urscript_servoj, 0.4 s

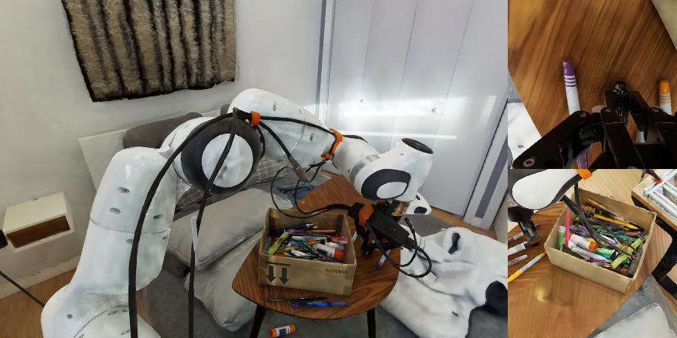R joints -2 27 -29 -97 26 117 -28, 602 -263 19, 3 16 -99, 21 96 16, 16. Camera -60 -333 586, 73 52 -45, 57 -82 -3
servoj([-0.0359, 0.4719, -0.5045, -1.6876, 0.4583, 2.0506, -0.4820])
rq_move(205)

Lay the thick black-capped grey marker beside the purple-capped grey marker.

servoj([-0.0354, 0.4687, -0.5053, -1.6936, 0.4574, 2.0521, -0.4830])
rq_move(156)
